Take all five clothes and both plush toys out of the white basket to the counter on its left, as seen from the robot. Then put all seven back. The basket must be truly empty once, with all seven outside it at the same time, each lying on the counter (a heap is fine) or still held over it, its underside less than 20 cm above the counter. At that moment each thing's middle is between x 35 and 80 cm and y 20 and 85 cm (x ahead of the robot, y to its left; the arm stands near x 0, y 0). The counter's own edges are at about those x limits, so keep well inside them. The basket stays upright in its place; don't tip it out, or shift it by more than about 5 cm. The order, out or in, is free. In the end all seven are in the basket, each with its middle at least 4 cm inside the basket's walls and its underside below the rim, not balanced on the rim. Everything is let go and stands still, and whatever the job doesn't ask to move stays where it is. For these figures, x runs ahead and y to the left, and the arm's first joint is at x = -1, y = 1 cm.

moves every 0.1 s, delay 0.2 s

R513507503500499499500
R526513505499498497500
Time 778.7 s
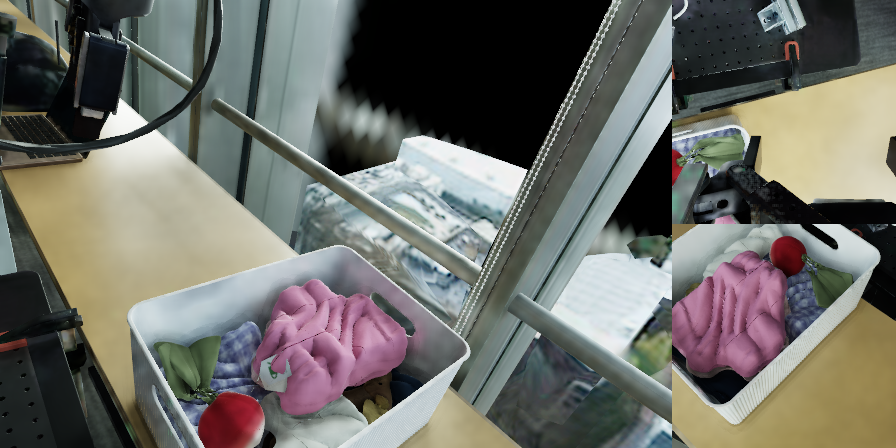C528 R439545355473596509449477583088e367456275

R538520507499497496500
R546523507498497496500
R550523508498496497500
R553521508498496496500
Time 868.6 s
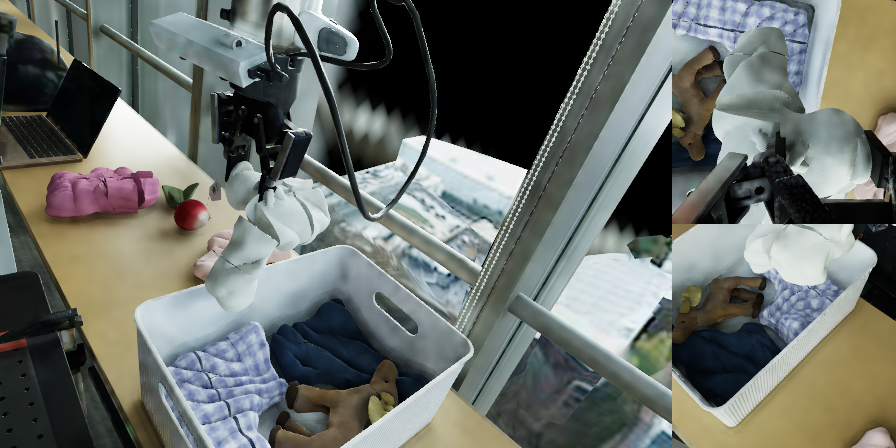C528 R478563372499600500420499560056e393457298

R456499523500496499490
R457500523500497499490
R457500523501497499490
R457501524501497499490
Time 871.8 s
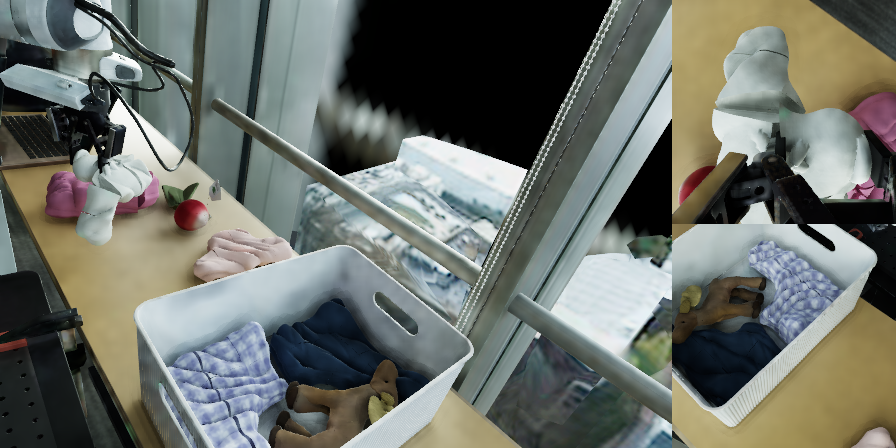C528 R394605436500600500402500521056e393475337

R494544512500501500490
R497534509
R499528508
R500523507
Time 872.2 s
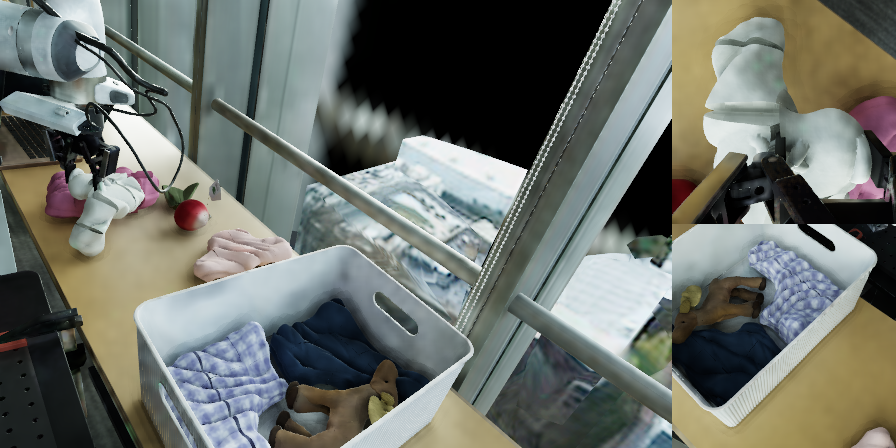C528 R390618439500600499402500519056e394482344

R500520506
R499518504
R499515504
R499512503
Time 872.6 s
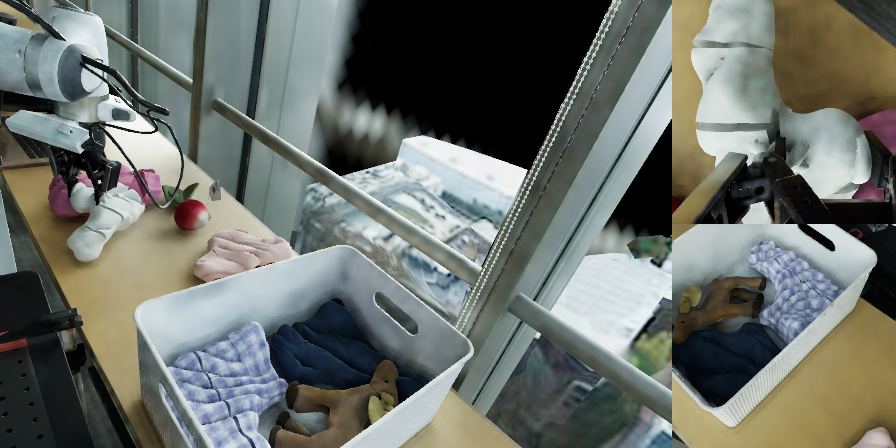C528 R390625439499600499402500519056e395486348

R501511502
R502513500
R503515500
R502514501
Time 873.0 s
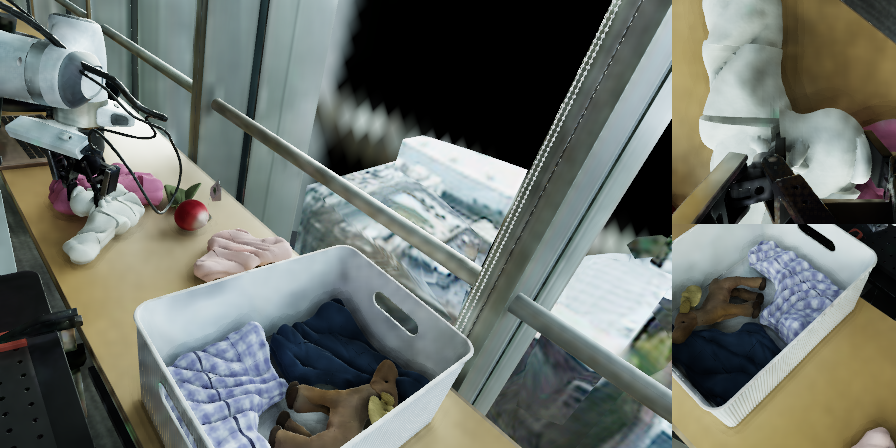C528 R390627440500600499402500519056e395488349

R500509502502501499533
R499505503502501499533
R499501503501502499533
R499500502501502500524
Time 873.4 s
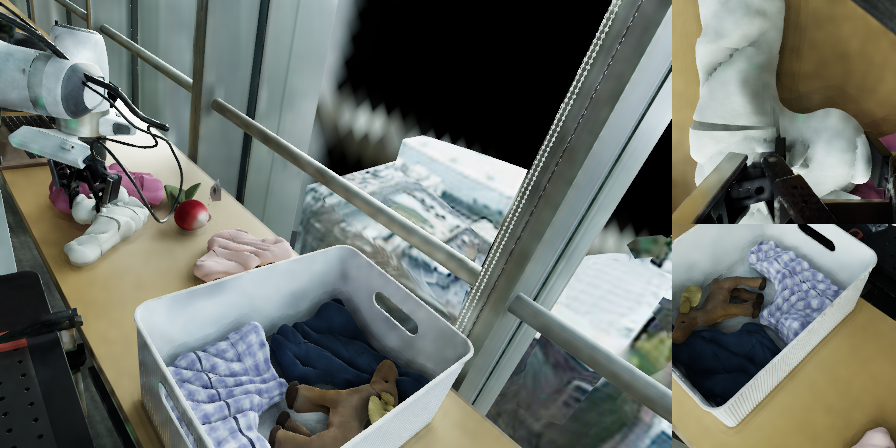C528 R390631440500600499402500519064e395490351

R500499501501502500515
R500500500501502500506
hold
hold
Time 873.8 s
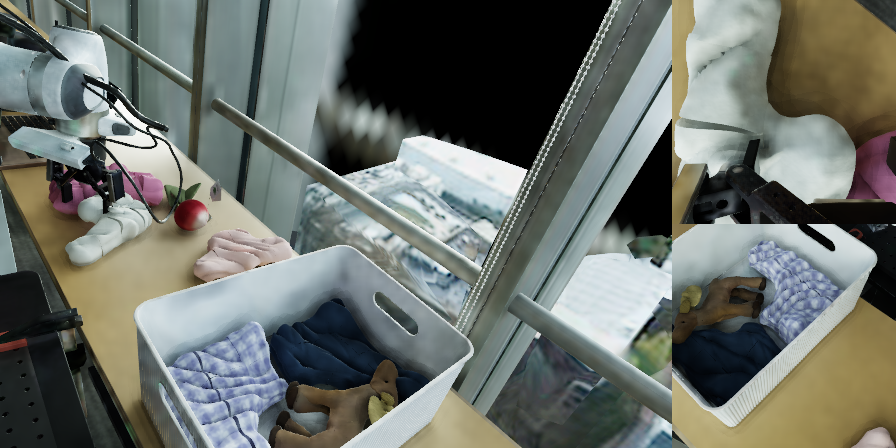C528 R390631440500600500402500520088e395490351

hold
hold
hold
hold
